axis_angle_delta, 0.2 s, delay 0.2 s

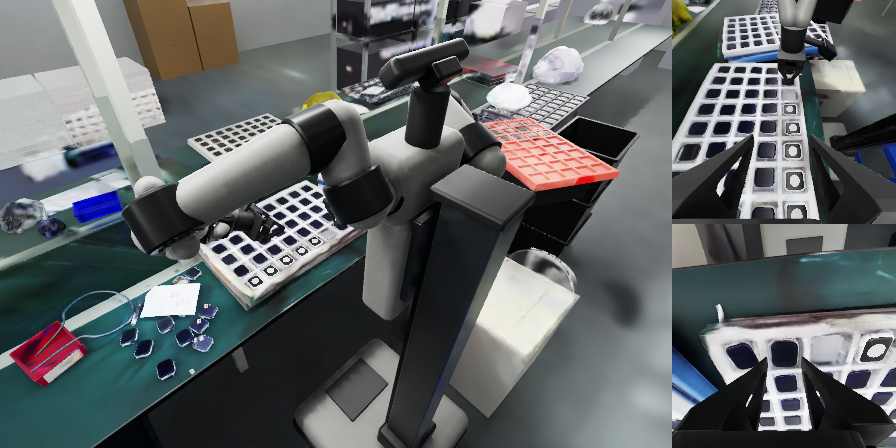R 317 -133 75, 1 -1 -100, 7 100 -1, 41. L 337 106 186, 0 -83 -56, -100 0 0, 67. Camera -308 476 791, 56 -52 -64, -68 -73 0

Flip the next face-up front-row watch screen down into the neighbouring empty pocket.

right position: -0.4 0.0 -1.7; rotation: -0.07 0.20 0.98 1.3; gripper: 4.1
left position: 0.0 0.0 0.0; gripper: 6.8
